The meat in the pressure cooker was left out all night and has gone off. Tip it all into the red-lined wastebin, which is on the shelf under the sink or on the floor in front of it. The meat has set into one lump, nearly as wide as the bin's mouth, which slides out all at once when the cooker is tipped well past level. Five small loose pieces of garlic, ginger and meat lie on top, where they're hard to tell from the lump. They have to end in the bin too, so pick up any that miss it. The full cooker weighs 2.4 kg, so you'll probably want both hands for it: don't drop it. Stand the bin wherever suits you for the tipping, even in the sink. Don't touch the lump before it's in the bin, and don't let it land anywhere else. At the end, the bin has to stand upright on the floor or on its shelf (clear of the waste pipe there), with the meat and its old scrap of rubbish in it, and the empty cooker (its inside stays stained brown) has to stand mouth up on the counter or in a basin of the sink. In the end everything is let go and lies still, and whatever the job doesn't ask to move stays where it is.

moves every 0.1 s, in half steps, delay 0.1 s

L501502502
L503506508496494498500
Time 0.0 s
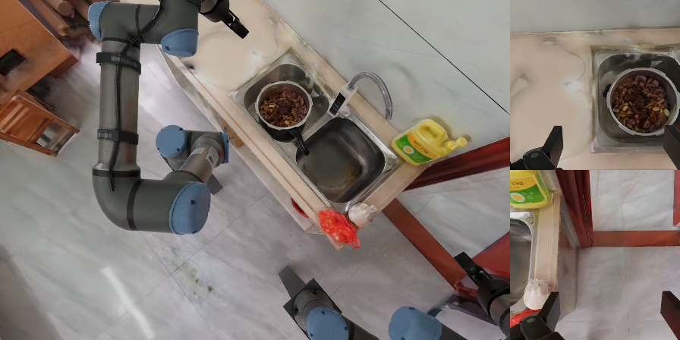C577 R640677228536588531565500424088 L491672405537587533564502423087

L508512516491488494500
L514520527486480493500
L519528535482476491500
L523536540479470490500
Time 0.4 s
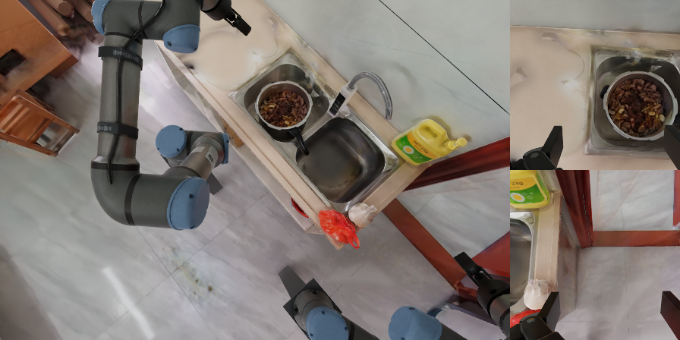C577 R640677228536588531565500424088 L492674408537587531570495429087

L526540545477466487500
L530548547475462488500
L532556551472460488500
L535562548470458489500
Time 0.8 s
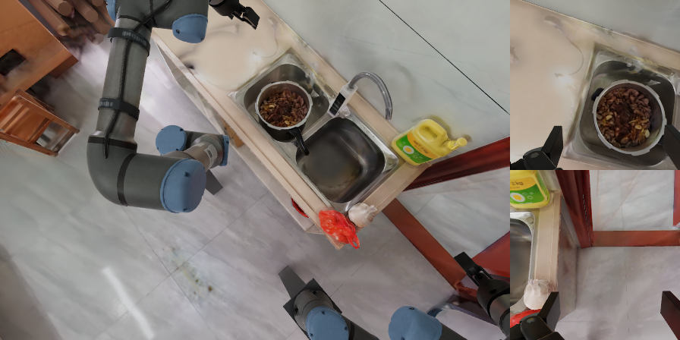C577 R640677228536588531565500424088 L497682416538589526583480447087

L540566548468456488500
L542568544469456490500
L543570541468456493500
L540570538471458493500
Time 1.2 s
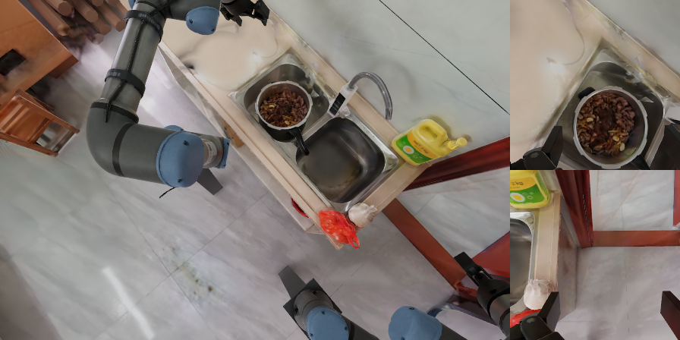C577 R640677228536588531565500424088 L504694424538591519591467477087

L540570533472458495500
L536566529475462495500
L535562522476464497500
L530556519479470497500
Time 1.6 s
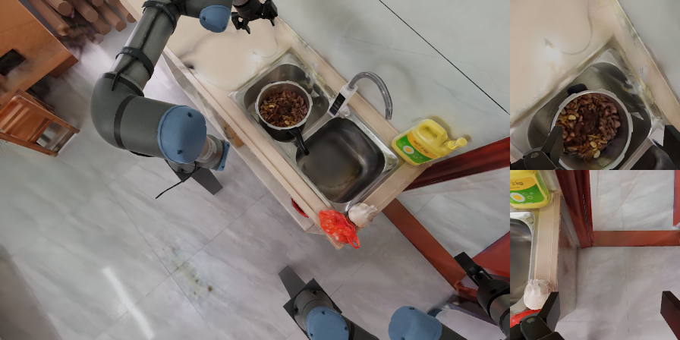C577 R640677228536588531565500424088 L511706430537592512592462506087

L525546515484474498500
L518536509489482498500
L512522507494488499500
L507512503
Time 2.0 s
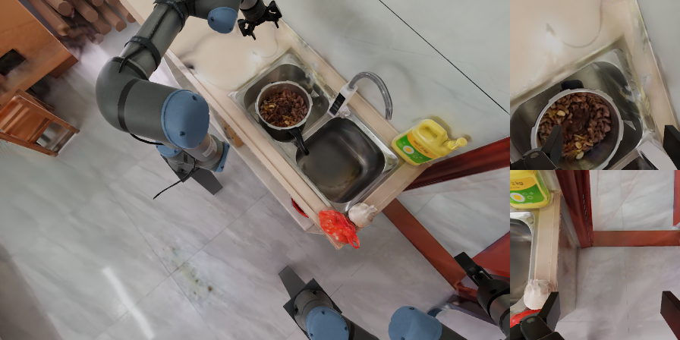C577 R640677228536588531565500424088 L515714432536593509590462524087

hold
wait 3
L500502500498500501500
L504510502496494501500
L511524505490488500500
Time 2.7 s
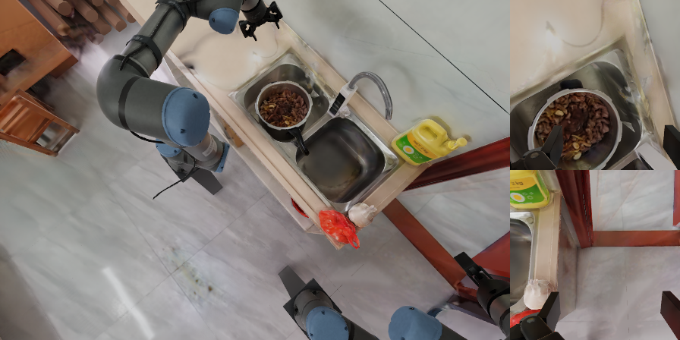C577 R640677228536588531565500424088 L516715433536593509589463526087

L520538508487480499500
L528552510483474500500
L534560511481468501500
L536572510478464500500
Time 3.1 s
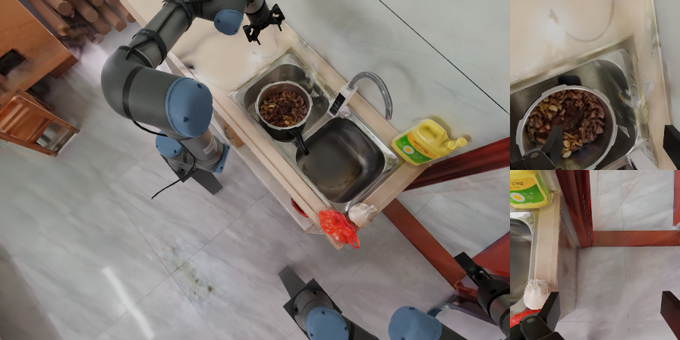C577 R640677228536588531565500424088 L519722434535593505585466540087

L537580509477460501500
L539590505475458502500
L543596500472454505500
L543600495472454505500
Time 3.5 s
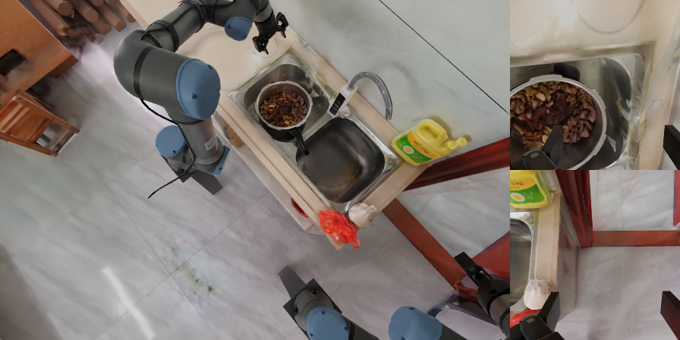C577 R640677228536588531565500424088 L526737435534594500572474564087

L543602492473452506500
L539600490475454505500
L538600484474454508500
L534596482477458509500
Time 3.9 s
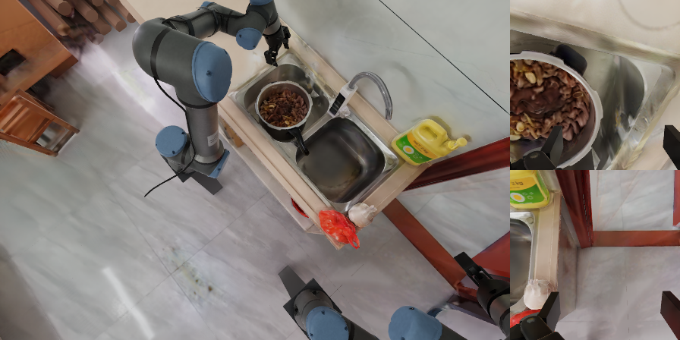C577 R640677228536588531565500424088 L533755434531595493550490586087

L531590479480460509500
L526582482481464508500
L521572481483468507500
L518560483486474507500
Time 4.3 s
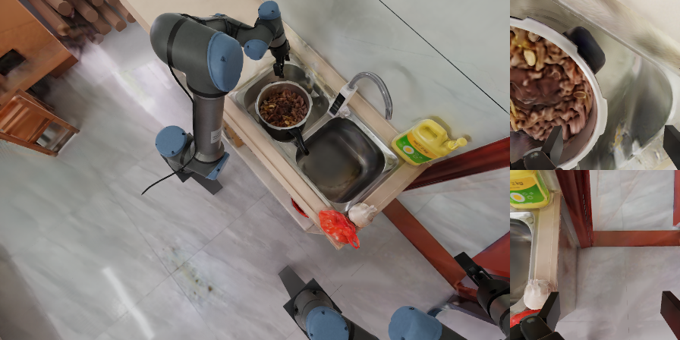C577 R640677228536588531565500424088 L539771430528595488528504596087

L514542488492482506500
L509526492495488503500
L503510498
hold
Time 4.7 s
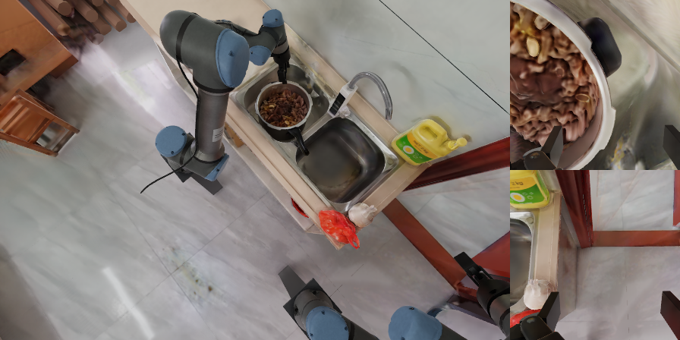C577 R640677228536588531565500424088 L541778428526595486517510598087

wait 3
R497504509499500503500
R489512534501500509500
R476528575502502521500
R457542614503504532500
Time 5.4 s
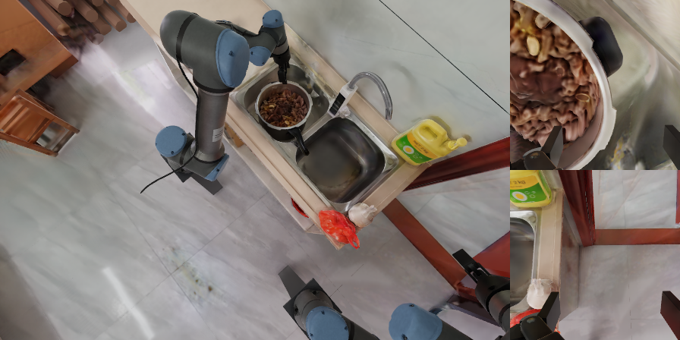C577 R639678231533589531565503424088 L541779428527595486517510598087

R436558645499506542500
R414570665495506549500
R390584676488510554500
R366592680482514558500
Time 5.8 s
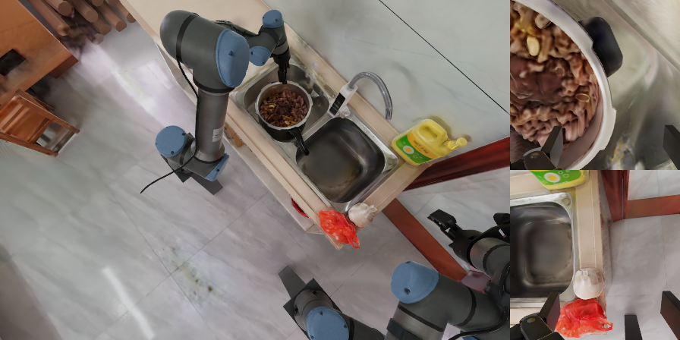C577 R627689257510595529559518421088 L541779428527595486517510598087

R344602676474518558500
R327606666469520557500
R315610648461520553500
R309610628457522546500
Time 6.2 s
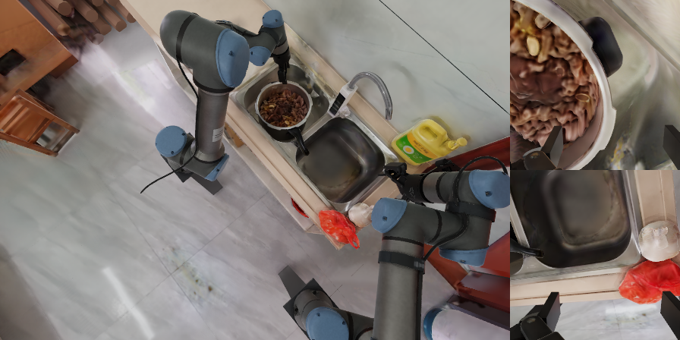C577 R599707288477596514542523412088 L541779428527595486517510598087

R311608607453520541500
R320602584453520534500
R340590563456518528500
R363576545462516519500
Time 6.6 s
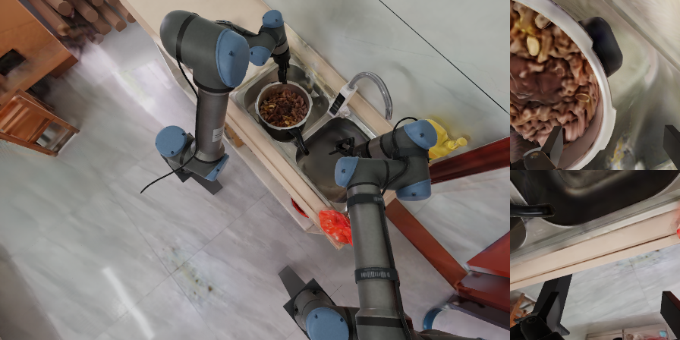C577 R570723305456590495528508404088 L541779428527595486517510598087

R397558529470512513500
R436538517480506506500
R471518507491502504500
R492504503
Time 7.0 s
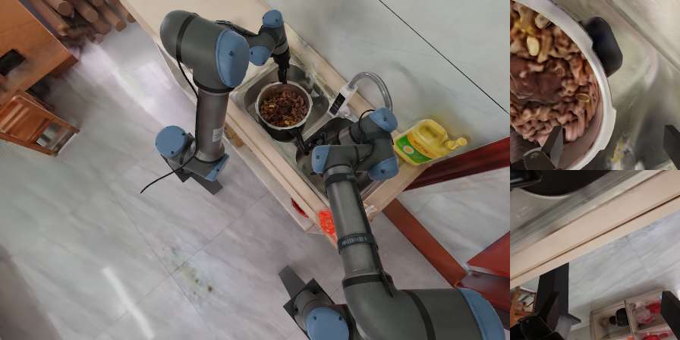C577 R549735311447582481520490402088 L541779428527595486517510598087

hold
hold
hold
R498508516501504497500
R491530562501510497500
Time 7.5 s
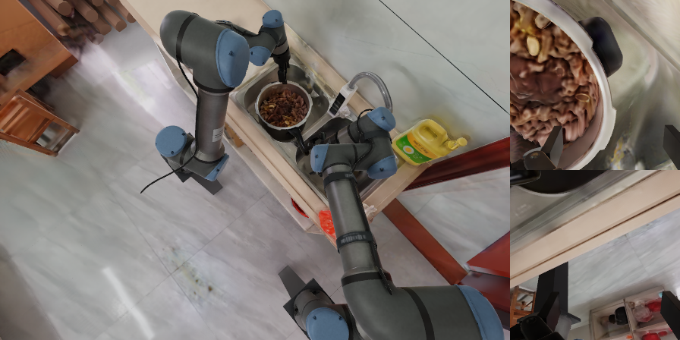C577 R549735312446582480520490403088 L541779428527595486517510598087

R480562620501522494500
R466594671499530496500
R458618691499536496500
R454634691501536497500
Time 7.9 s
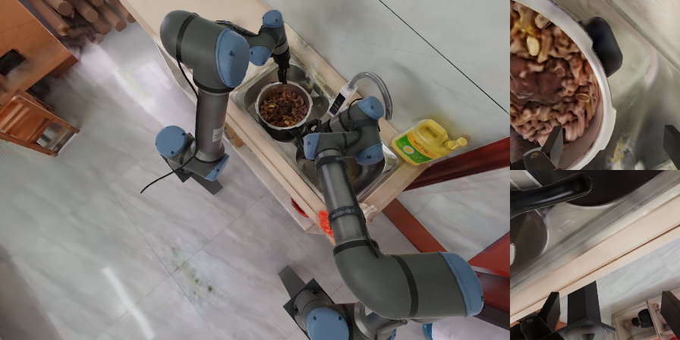C577 R546744329446583487509490401088 L541779428527595486517510598087

R455636669502536499500
R460618634500530500500
R474580583500520500500
R486538536500508500500
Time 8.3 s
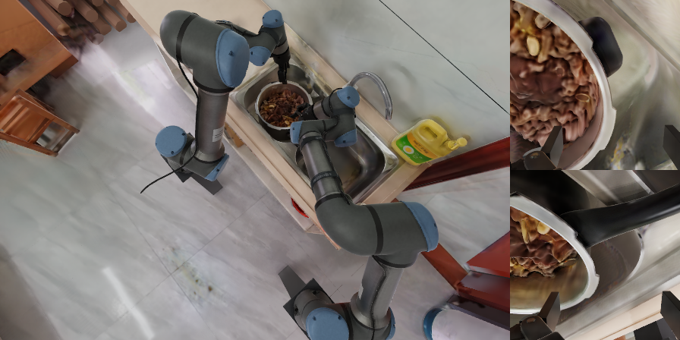C577 R538769362446584500485490402088 L541779428527595486517510598087

R496510508
hold
hold
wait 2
R490510500500500500460 L499508498500500500460
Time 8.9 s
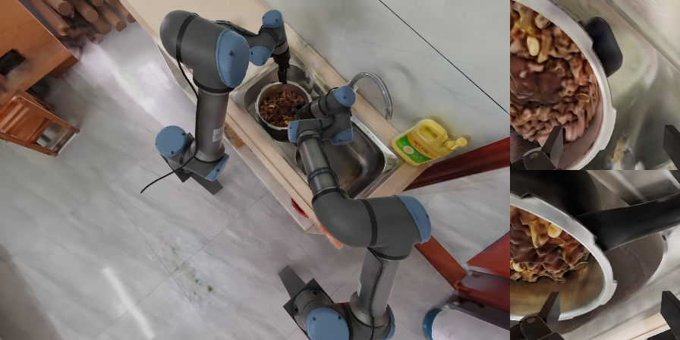C577 R537772365446584501483491402088 L541779428527595486517510598087

R483518500500500500460 L501514497500500500460
R476524500500500500460 L499520496500500500460
R477524499498500501464 L501518494500500500460
R480522499498498501481 L501518494500500500475
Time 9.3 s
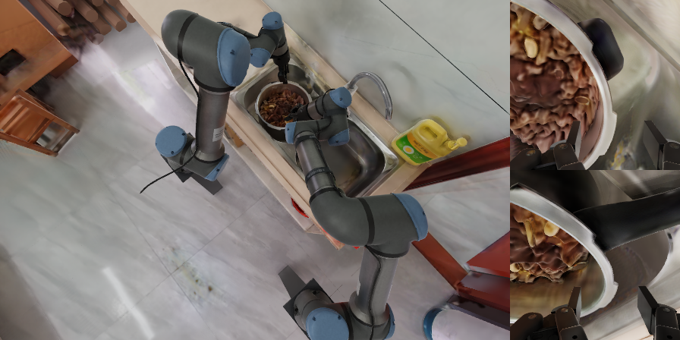C577 R534775365446584501483491402050 L541781427527595486517510598052

R486516500500500500486 L502512496500500500486
R488514501 L502514496498500501495
R488516501 L504516495
R490516500 L507520496
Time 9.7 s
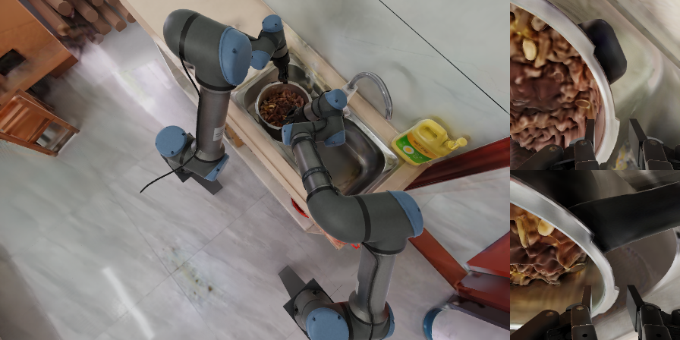C577 R531778365446584501484490402033 L541784427527595486517510598033

R490516500 L506516498
R492514498 L506516498
R492514498 L504514499
R493514500 L505514497
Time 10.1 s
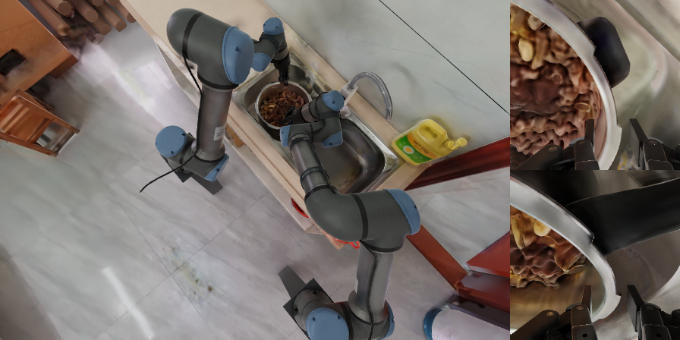C577 R529780365446584501484491402033 L542787426526595485517511598033

R494512499 L503510498
R494510499 L503510498
R496508501 L503510498
R496510501 L503510498
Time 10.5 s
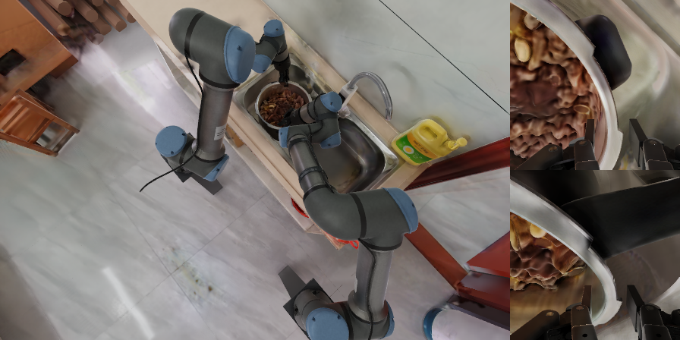C577 R528782365446584501484491402033 L542789426526595485517511598033

R496508501 L503508498
R496506501 L503506498
R496506501 L503506498
R497506499 L503506498
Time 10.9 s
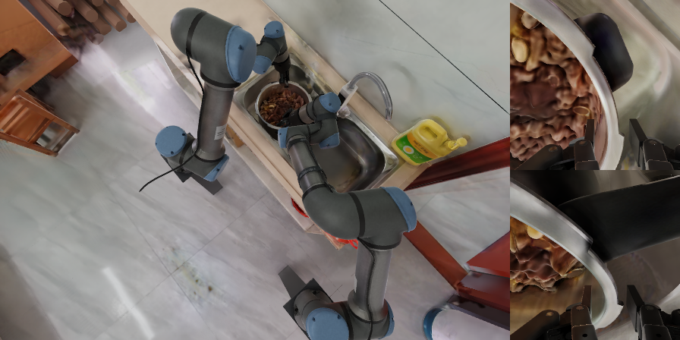C577 R528783365446584501484490402033 L543790426526595485517511598033

R497506499 L502506499
R497506499 L502506499
R497506499 L502506499
R497506499 L502506499
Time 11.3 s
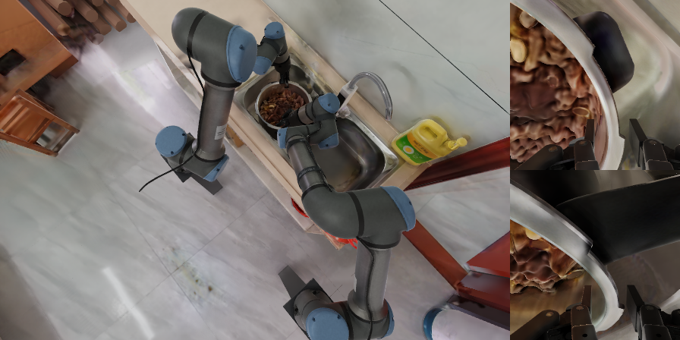C577 R527784365446584501484490402033 L543791426526595485517511598033

R497506499 L503506498
R497506499 L503506498
R497506499 L503506498
R497506499 L502504499
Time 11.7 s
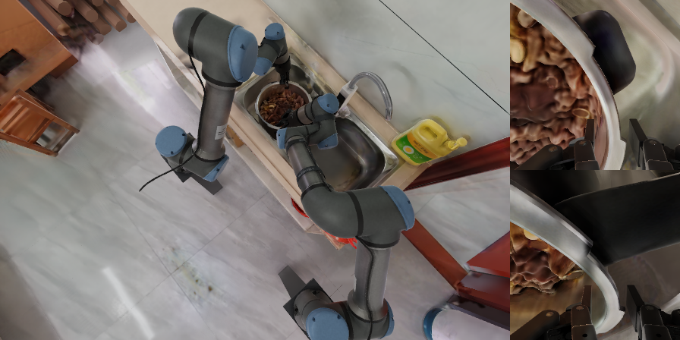C577 R527785365446584501484490402033 L543792425526595485517511598033

R497504499
hold
hold
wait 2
R500500500500500500467 L500502500500500500466
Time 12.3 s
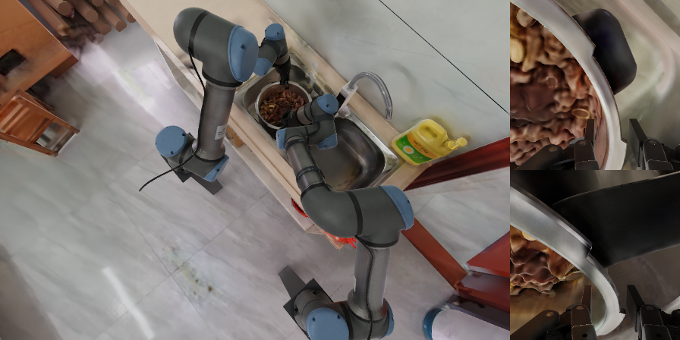C577 R526786365446584501483490402033 L543792425526595485517511598033

R500500500500500500467 L500500500500500500466
R500500500500500500468 L500500500500500500467
R500500500498500501484 L500500500500500500481
R500500500498500501484 L500500500502500499485
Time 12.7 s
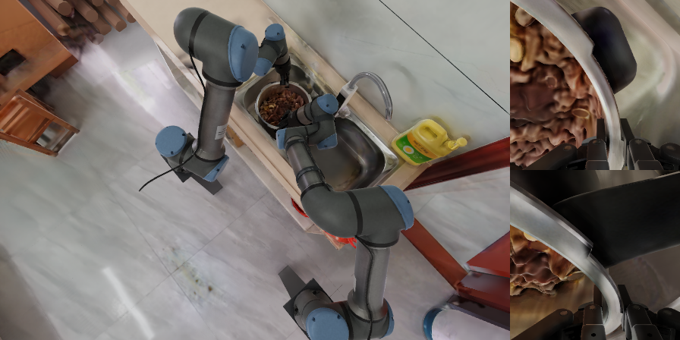C577 R526786365446584501483491402016 L543793425526595485517511598015

R500500500498500501484 L500500500502500499485
L500498500500500500485
hold
hold
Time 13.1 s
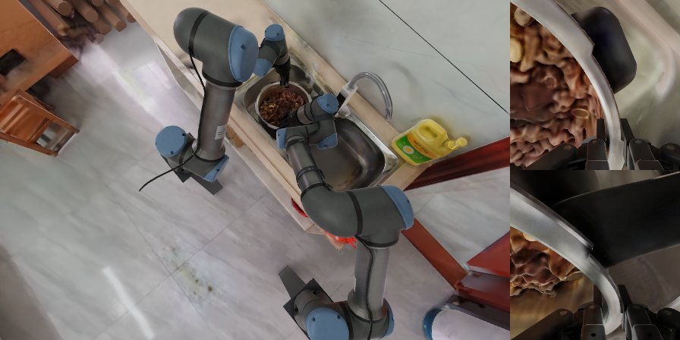C577 R526786365445584501483490402016 L543793425526595486517510598015

hold
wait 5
R500462500503498501490 L501458502503500501490
R500424500 L499416503506498501490
R498388501507498503490 L499378503507498500490
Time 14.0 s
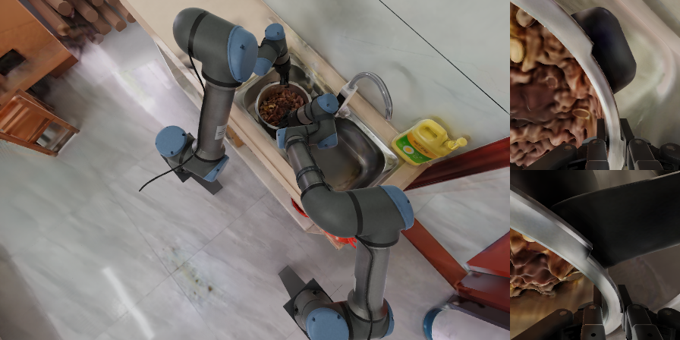C577 R526785365445584500484489402016 L543792425526595485516511598015

R497382502508498502490 L498376504507498500490
R496382501509498503490 L494376502506498501490
R494382499508496502490 L491378501506496501490
R491382497507496503490 L486378500506496501490
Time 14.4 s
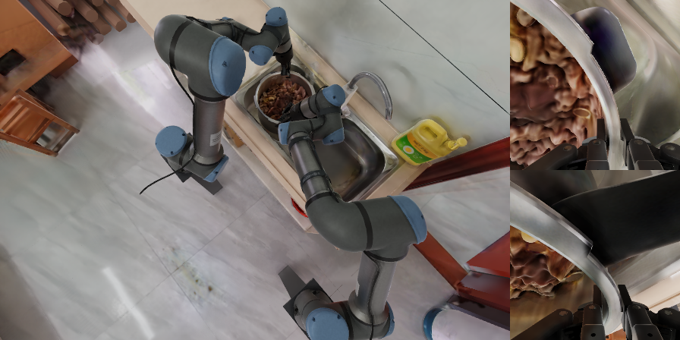C577 R526767364445583502485492401017 L542771425525596489515507599015

R489384498507494503490 L481380501507494500490
R482384498508494504490 L472382502507494503490
R477386499508492504490 L465384502506492501490
R464390500507492503490 L453388505506492501490
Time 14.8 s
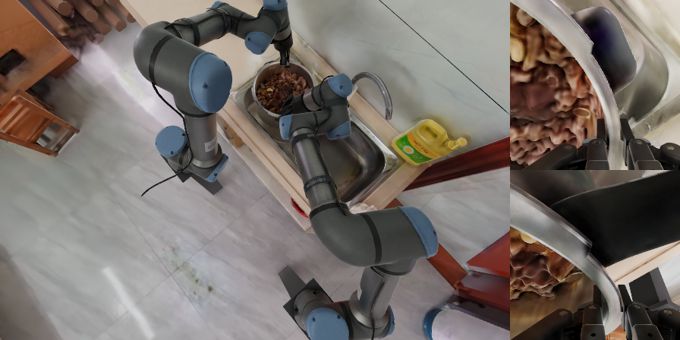C577 R524746363443582503489495401017 L538748425524597493511504599015

R455398504507492503490 L441394509506492501490
R466432506506494501490 L460432508504496499490
R483464504 L482468505
R498488501 L501496502
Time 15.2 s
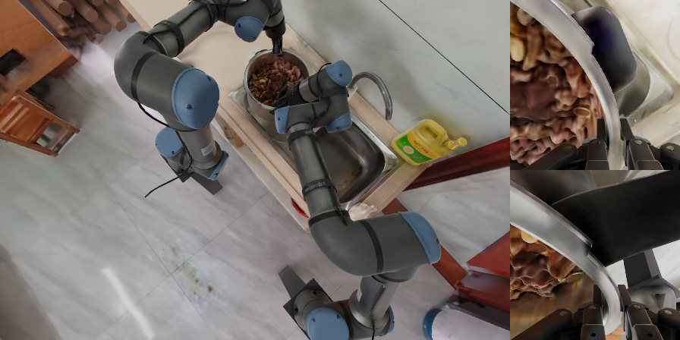C577 R518732364442582502493498400017 L529733426523597497507502600015

R498490501 L503496501
R498490501 L503494501
R498490501 L503494501
R498490501 L503496501
R498492501 L503496501
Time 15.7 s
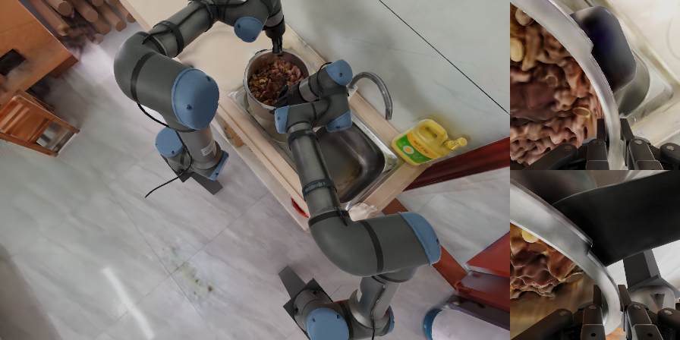C577 R518732364442582502493498400017 L529733426523597497507502600015

R498494501
R498494501
R488488503 L491492504
R480484506 L480488506501498502490
R471482507 L472484509
R471484507 L470486509
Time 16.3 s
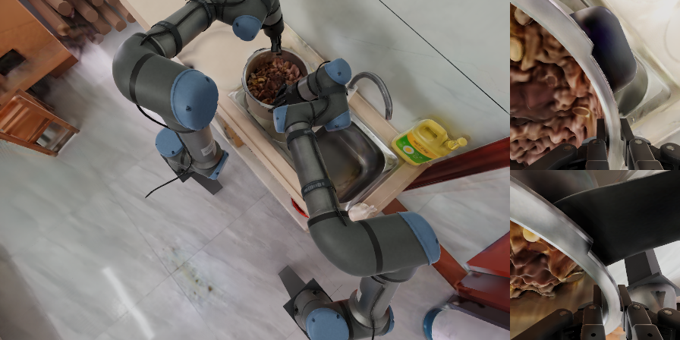C577 R516730364442582503493499400016 L527732426523597497507501600015

R471488507501498502490 L470484509
R472490509 L470484509
R474490508 L470486509500498500490
R472494509 L471490510
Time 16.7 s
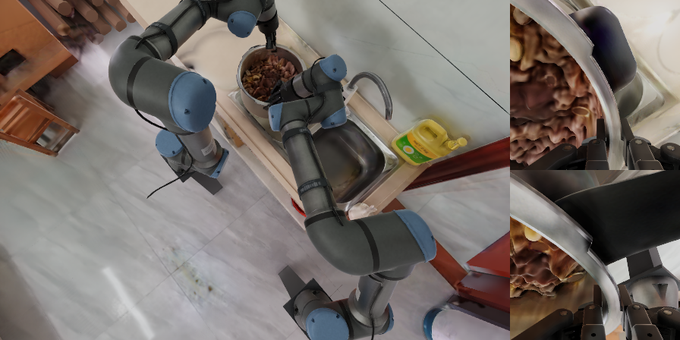C577 R511727366442581503494500400016 L522729428523597498506501600015

R470498509500498500490 L469494511
R471502510 L469496511
R469500511 L467496513502498499490
R469500511 L469496511
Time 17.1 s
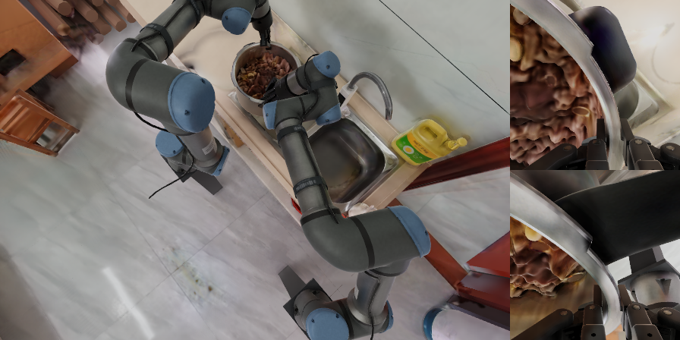C577 R507726368441581503495500400016 L517728430523597498506501600015

R468500510 L467498513
R471500510500498500490 L469496511
R480502506 L478498507
R480504506 L478498507500498500490
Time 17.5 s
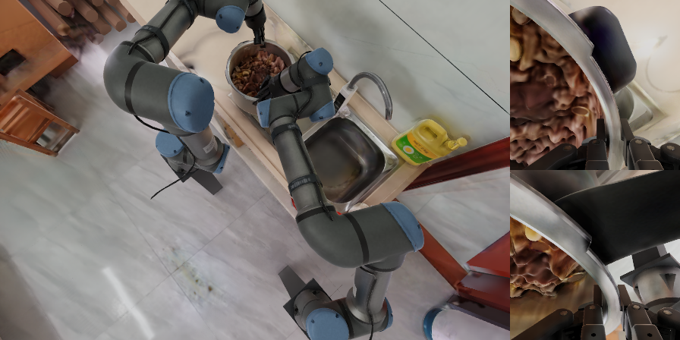C577 R502726369441581503495501400016 L511727432523597499505500600015

R478506507 L477502509
R471506510497498499490 L467502513500496500490
R472506512 L469502514
R472504512497496499490 L467500513
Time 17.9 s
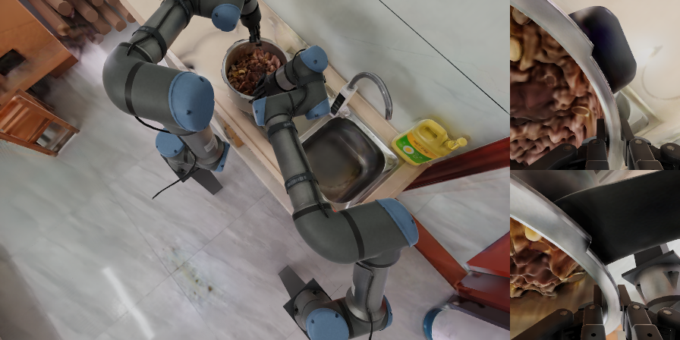C577 R498726371442581502496500400016 L507727433523597499504500600015

R472504512 L469500514500498500490
R472506512 L467500513
R480506506 L478502507
R480506506500498500490 L480502509500498500490
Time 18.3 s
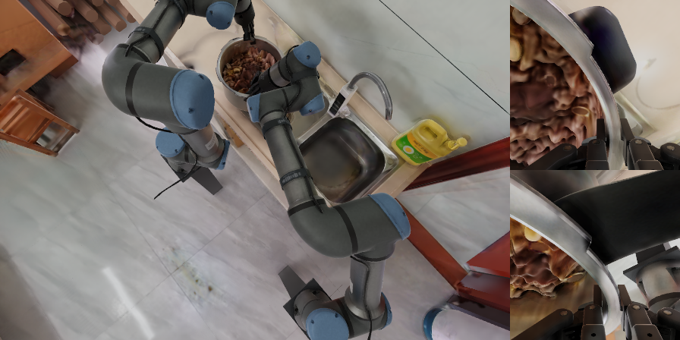C577 R493726373442581501498500400016 L501727436523597499502500600015

R481506508 L478502510
R475506512500496500490 L469502514500496500490
R472506512 L467502513
R473506511500496500490 L467502513500496500490
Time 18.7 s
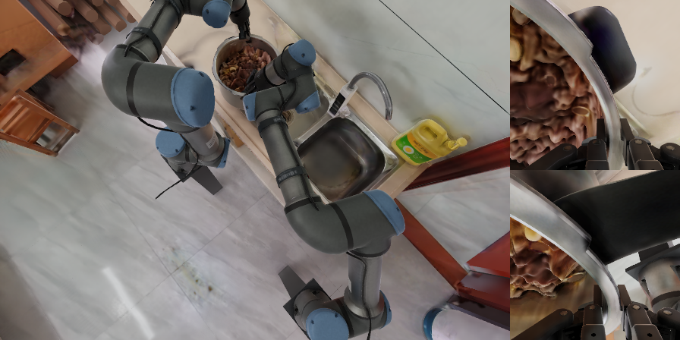C577 R490726375442581501499500400016 L497728438523597499501500600015

R473506511 L469502511
R473506511500496500490 L470502513500496500490
R481506508 L480502509
R483506507497496499490 L480504509500496500490
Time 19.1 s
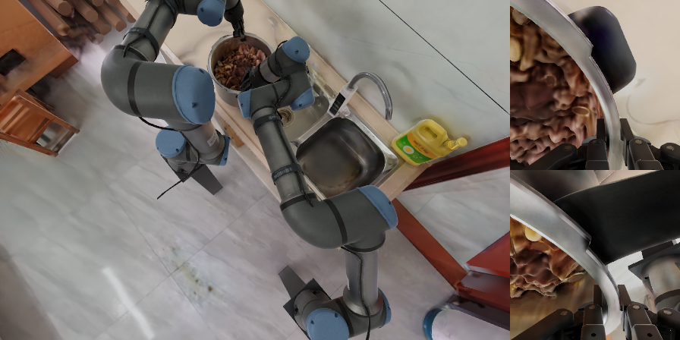C577 R486727377441581500501501400016 L492728439523597500500500600015

R481506508 L478504510
R475508512498496501490 L469504514500496500490
R473508511500496500490 L469504514
R473508511 L467506513500494500490
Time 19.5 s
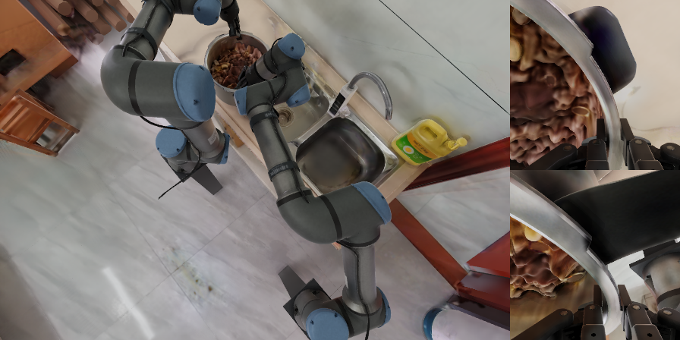C577 R482727379441581498503500400016 L487729442523597500497500600015

R475508510499496498490 L469506511
R476510511498496501490 L469506514500494500490
R484506508 L480502509
R483510507498496501490 L480506509
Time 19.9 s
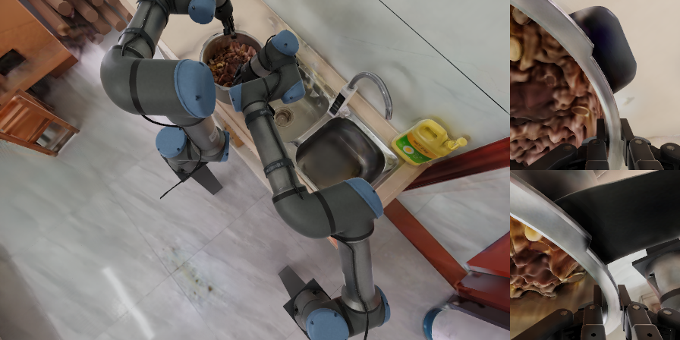C577 R479728381442581497505500400016 L482729444523597501494500600015

R483512507 L480508509500498500490
R476514511500496500490 L470512513
R478516510500496500490 L472512512500496500490
R476514511 L470512513500494500490
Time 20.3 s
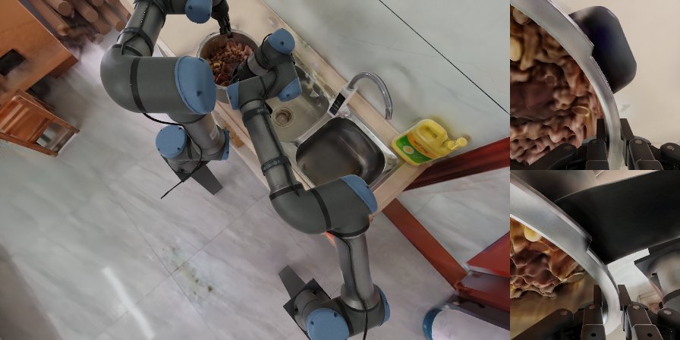C577 R476730383441581496507500400016 L478731446523597501493500600015

R480514509499494498490 L472512512
R480512509 L473512511
R486512507 L480510509500498500490
R487516506 L486512507
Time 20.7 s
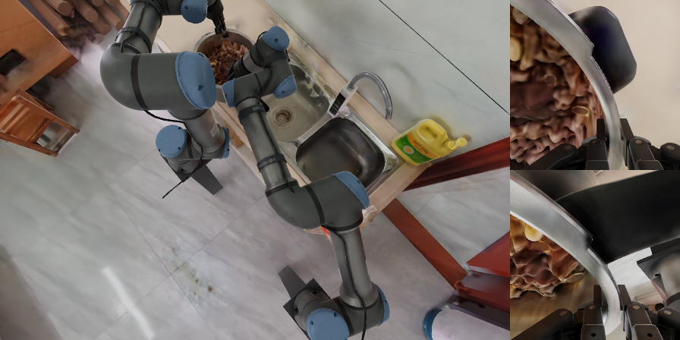C577 R472731385442581494510500401016 L473732448523597502491500600015

R491518504498498501490 L489516505
R491520504 L489518505500498500490
R492520503 L491518504
R492518503 L491516504
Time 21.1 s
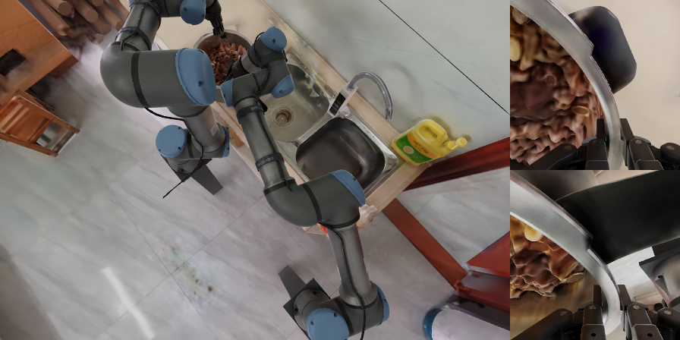C577 R471734386442581494511500401016 L471735449523597502490500599015

R494516502 L491514504
R494514502 L492512503500498500490
R494512502500498500490 L493512504
R494514502 L495512503
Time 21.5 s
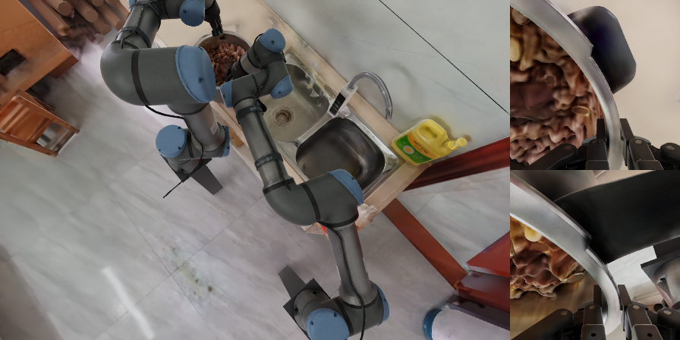C577 R470736386442581494511500401016 L470737449523597503489500599015

R493512500 L494510502
R493510500 L494508502
R493510500 L494508502
R496510501 L495508503
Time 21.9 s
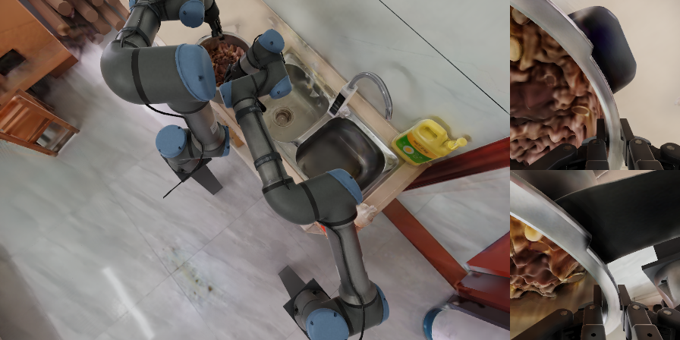C577 R469737387442581493512500401016 L469739449523597503488500599015

R496510501 L497508502
R496510501 L497506502500498500490
R496510501 L497506502
R496508501 L497506502
